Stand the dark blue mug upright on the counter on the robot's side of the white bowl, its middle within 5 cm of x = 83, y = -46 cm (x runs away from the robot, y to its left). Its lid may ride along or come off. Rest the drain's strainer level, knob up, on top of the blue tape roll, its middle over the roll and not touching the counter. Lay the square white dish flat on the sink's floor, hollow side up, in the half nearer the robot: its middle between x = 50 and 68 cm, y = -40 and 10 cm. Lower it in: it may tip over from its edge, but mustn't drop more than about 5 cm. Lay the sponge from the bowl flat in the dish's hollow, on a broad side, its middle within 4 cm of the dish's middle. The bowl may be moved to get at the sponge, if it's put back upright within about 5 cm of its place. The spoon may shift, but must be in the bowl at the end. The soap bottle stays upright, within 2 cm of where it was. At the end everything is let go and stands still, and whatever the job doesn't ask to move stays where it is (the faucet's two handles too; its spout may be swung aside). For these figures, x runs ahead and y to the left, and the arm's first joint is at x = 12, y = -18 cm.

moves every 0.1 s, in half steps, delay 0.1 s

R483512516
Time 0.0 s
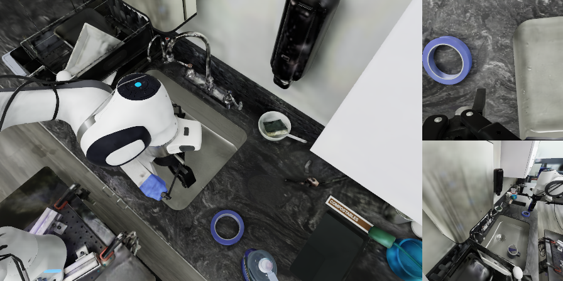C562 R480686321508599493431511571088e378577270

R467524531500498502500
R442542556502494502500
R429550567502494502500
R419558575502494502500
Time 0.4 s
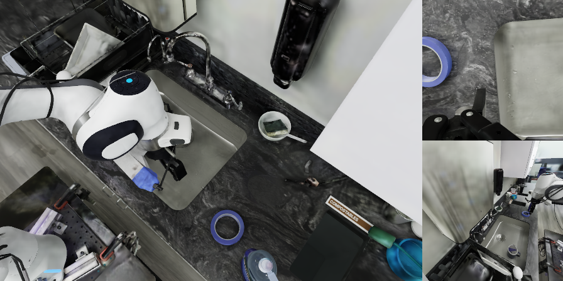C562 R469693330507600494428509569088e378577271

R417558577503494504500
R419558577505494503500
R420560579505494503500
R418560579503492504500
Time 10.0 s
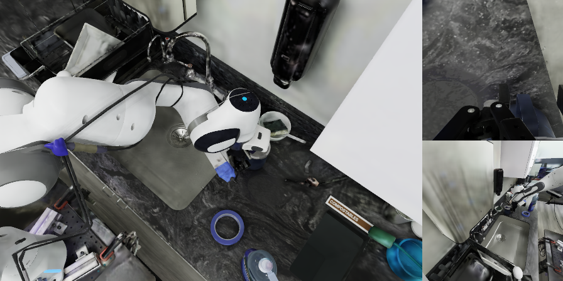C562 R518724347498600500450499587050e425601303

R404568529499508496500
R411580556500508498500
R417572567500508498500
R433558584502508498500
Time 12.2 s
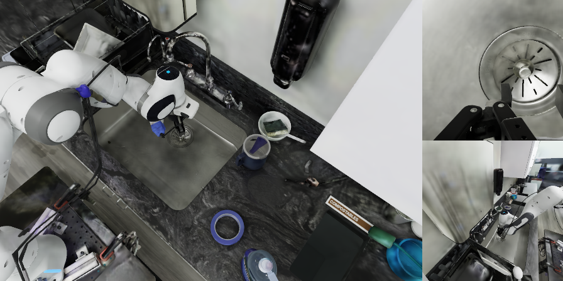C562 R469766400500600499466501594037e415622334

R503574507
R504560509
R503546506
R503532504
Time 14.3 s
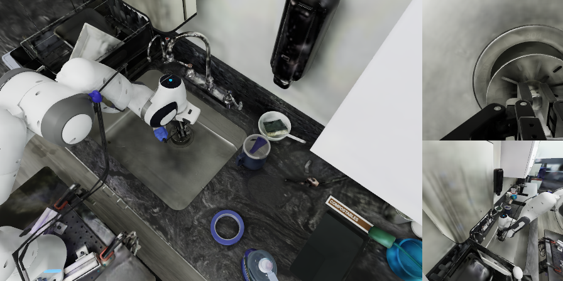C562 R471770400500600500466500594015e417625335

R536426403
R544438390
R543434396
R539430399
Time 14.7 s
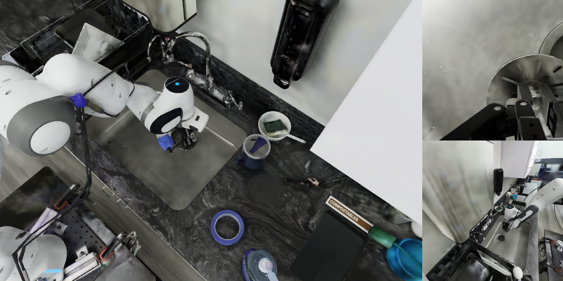C562 R480755381500600499466501594015e417610323

R539432395
R541434394
R539434395
R541440394
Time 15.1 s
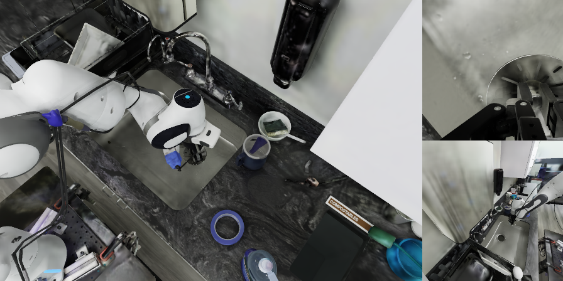C562 R490739356500600500466501594015e416597309

R542444394
R548452391
R548456391
R550462390
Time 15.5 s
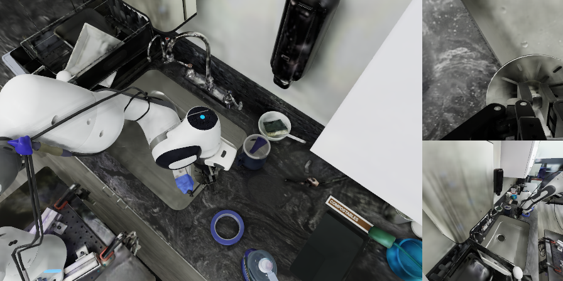C562 R500730336500600499466501594015e415592299

R550466390
R550470392
R551470394
R542486412
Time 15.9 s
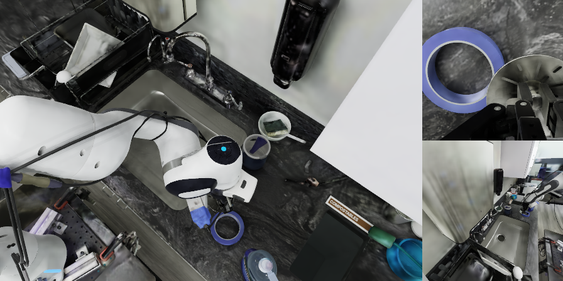C562 R512723313500600499466501594015e417590291

R535502428
R522516455
R517516470
R508504488
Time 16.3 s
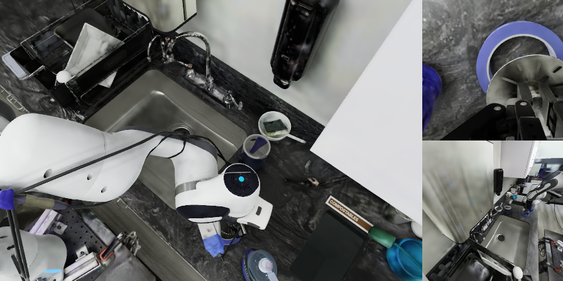C562 R518724299500600499466501594015e420592288

hold
hold
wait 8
R489518498
R479538496
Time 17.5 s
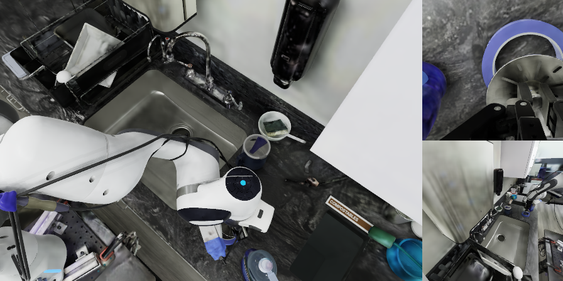C562 R519725298500600500466500594015e421593288

R485550497
R498548500
R504532501
R504520501
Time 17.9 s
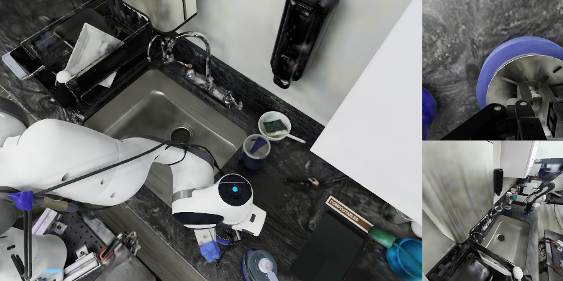C562 R515733297500600499466501594015e423594289

R504508501502500500525
R504504501502500500525
R504502499500500500525
R502502500500500500516
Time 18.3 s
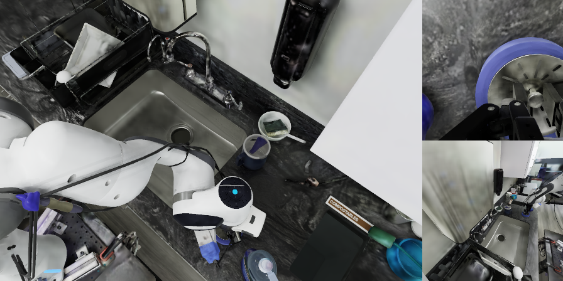C562 R516735297500600500466500594028e424595289

R502502502500500500508
R500506500
R500506500
R500506500
R500504500
R500504500
R500480500
R500454500
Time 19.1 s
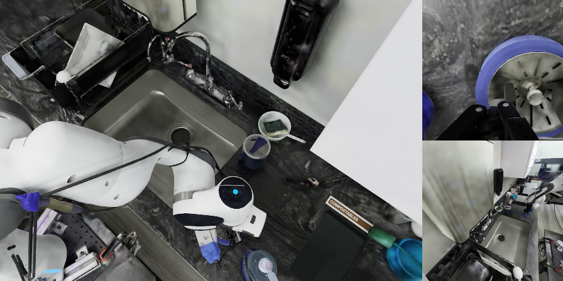C562 R516734297500600500466500594040e423595289

R480428522500498500500
R459424541498494500500
R422446578498488502510
R403462598496486503510
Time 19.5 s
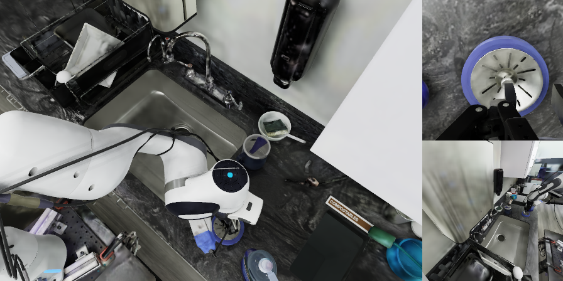C562 R510721304499600500462500592041e414588287

R395466610496486503507
R399462607498484500500
R401460601498484502500
R400462601498486502500
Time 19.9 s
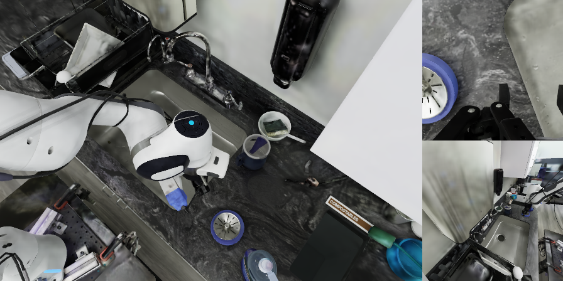C562 R485713330497600498449500586050e399582287

R401460607500486500500
R403458607502486500500
R404458602504486499500
R405456606506486497500
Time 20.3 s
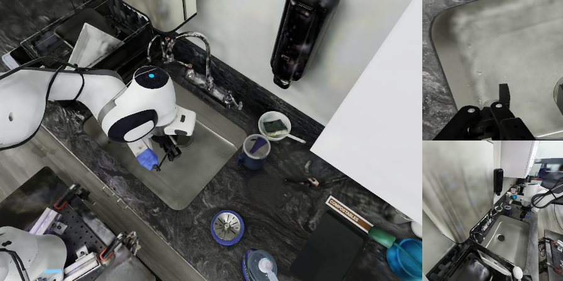C562 R464705353497600499440499580050e389579286

R405454610509488496500
R405452608509488496500
R411450607513488493500
R411450609515490493500
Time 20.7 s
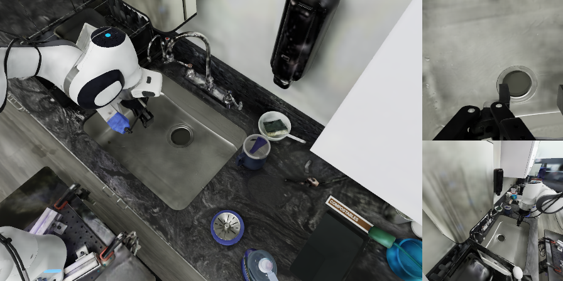C562 R446696374499600505432496574050e383578285

R410448611517490493500
R412448611517488493500
R412446613517488491500
R412448611517490491500
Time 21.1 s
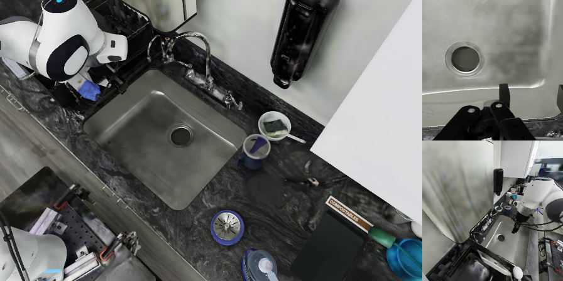C562 R426685398504598517425491566050e378578286

R412454611517488491500
R409458609518486490500
R407472596522486490500
R402486582524484489500
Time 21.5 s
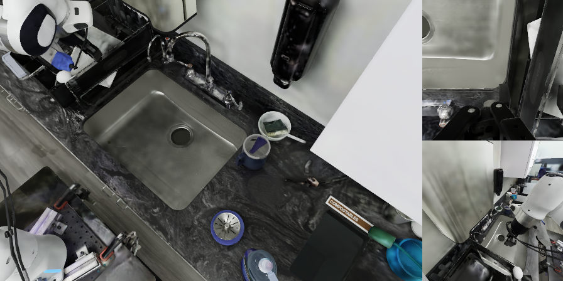C562 R403675424509594533417488555050e377579290

R413502558524484487500
R425506545522486490500
R450506526517492493500
R465502519511494494500
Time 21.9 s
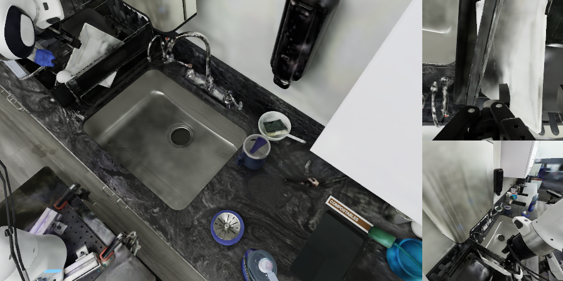C562 R386676433510587548411486544050e376579293

R488500511506496497500
R497498505
hold
hold
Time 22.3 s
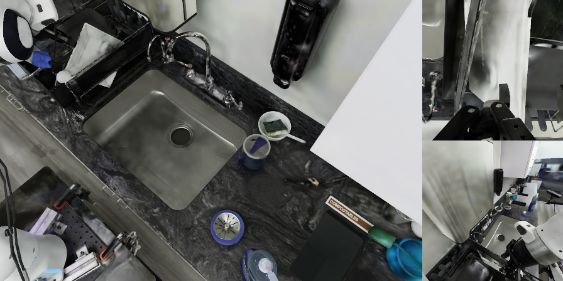C562 R385676435511586550410487542050e376579294

hold
hold
hold
hold
hold
